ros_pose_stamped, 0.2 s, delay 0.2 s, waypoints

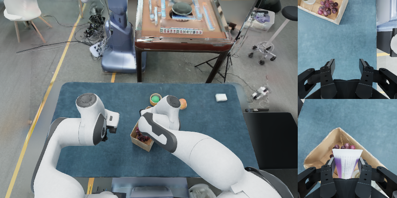R 417 57 211, -2 36 -93, 94 32 10, 45. L 330 249 307, -2 -2 -100, -100 1 2, 49. Camera 71 35 1136, 50 1 -87, 7 -100 3
right_pose: {position: {x: 0.4173, y: 0.0568, z: 0.2109}, orientation: {x: -0.566, y: -0.803, z: -0.145, w: 0.116}}
right_gripper: {position: 0.0448}
left_pose: {position: {x: 0.3305, y: 0.2491, z: 0.3071}, orientation: {x: 0.702, y: -0.712, z: -0.001, w: 0.014}}
left_gripper: {position: 0.0491}

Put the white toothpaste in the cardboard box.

right_pose: {position: {x: 0.4195, y: 0.0629, z: 0.1455}, orientation: {x: -0.569, y: -0.800, z: -0.154, w: 0.113}}
right_gripper: {position: 0.0053}
left_pose: {position: {x: 0.3304, y: 0.2492, z: 0.3070}, orientation: {x: 0.702, y: -0.712, z: -0.003, w: 0.010}}
left_gripper: {position: 0.0490}
